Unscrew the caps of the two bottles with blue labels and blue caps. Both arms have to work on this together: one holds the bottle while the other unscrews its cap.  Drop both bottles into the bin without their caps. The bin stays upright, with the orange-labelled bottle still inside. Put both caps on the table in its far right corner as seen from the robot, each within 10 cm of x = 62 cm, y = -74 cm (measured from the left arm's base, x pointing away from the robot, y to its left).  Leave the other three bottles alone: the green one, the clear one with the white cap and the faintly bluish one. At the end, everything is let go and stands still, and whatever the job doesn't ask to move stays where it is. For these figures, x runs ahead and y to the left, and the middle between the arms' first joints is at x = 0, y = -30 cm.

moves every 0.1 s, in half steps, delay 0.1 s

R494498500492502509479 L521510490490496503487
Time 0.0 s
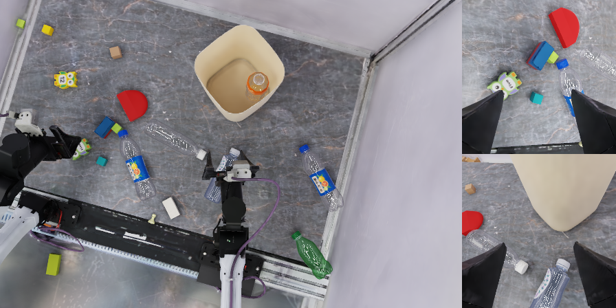C585 R496792274492520598599516504087 L382802286530569566593463497086

R486494499483502517479 L541518481480492507487
R479488500475504526485 L562528468469486510490
R473474502472506532500 L567526467466478513500
R476472502478506529500 L547508481477472509500
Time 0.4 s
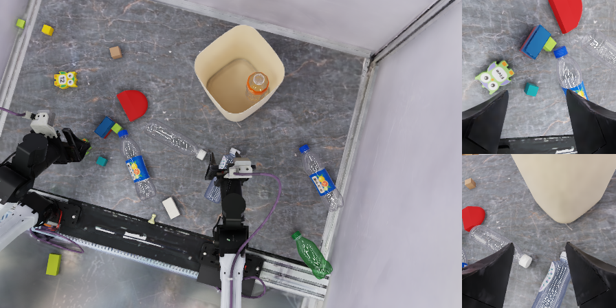C585 R495793273492528596597523502067 L390807281528578556594467498074

R477480498473508530500 L545504482477468509500
R478486495469510532500 L547504478477466509500
R476484497472508529500 L546502480479470510500
R473480496473508530500 L555510472475472511500
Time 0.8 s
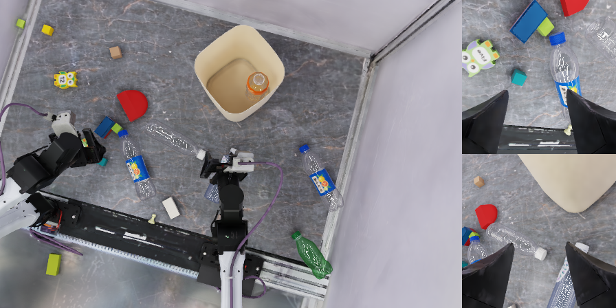C585 R492791273489540591593536495067 L400811277518587545596475510074

R475482495473508530500 L552514469473470512500
R475482495474508528500 L549508474476474512500
R471478496475506529500 L554512468475474514500
R471478493476506528500 L550512466475474514500
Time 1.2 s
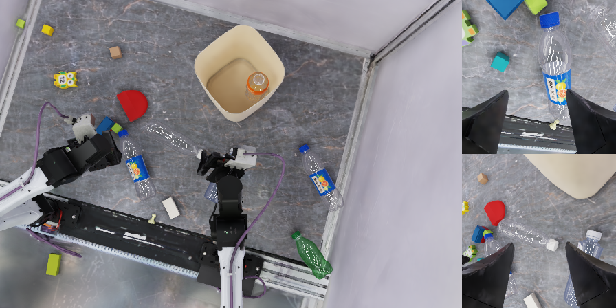C585 R490790273488550586588546485067 L410816272509594534596483522074

R472480495478504527500 L551508464475476511500
R475482495484502521500 L534504472481482508500
R478482495489500518500 L524502472482484507500
R481482496492500512500 L519498473482486507500
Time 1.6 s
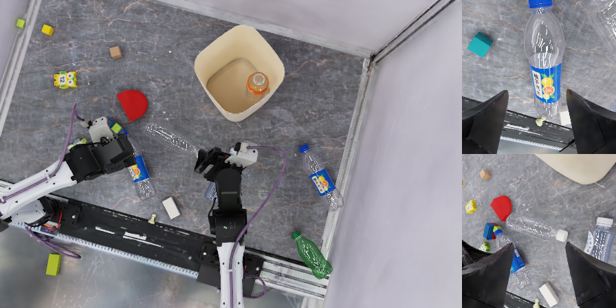C585 R488789273486557581582552477067 L418819268501597525595491531074

R482478500496500511500 L523498475482488507500
R483476501498498510500 L522500476484490509500
R484478503499498508500 L515498477485490507500
R484476503499498508500 L512494477488492508500
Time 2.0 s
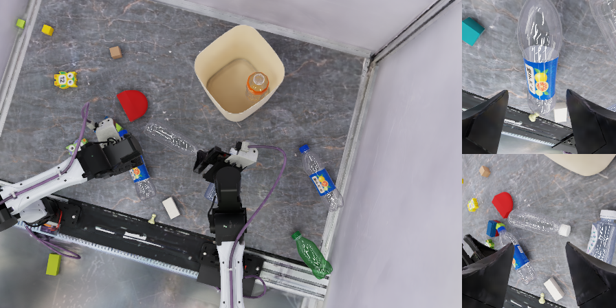C585 R487789272484560578580554474067 L422821266498598519593495536074

R485476504501498507500 L510494478490492506500
R485474504501498507500 L510494481490494506500
R485474504501498507500 L509496482490494506500
R485476504501498504500 L506494485490494506500
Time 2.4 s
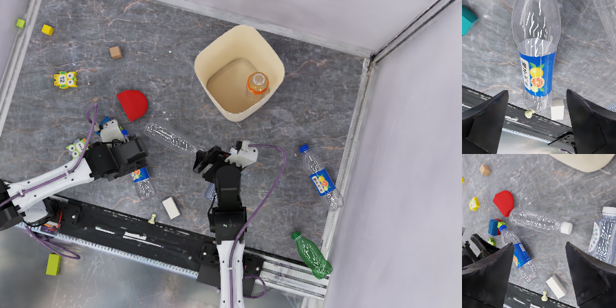C585 R486789272484561577579555473067 L425822264496599515592498538074

R487476503 L501492486491496505500
R488478505 L498488488494496505500
R493480504 L494488490495498504500
R495488504 L495488491495498504500
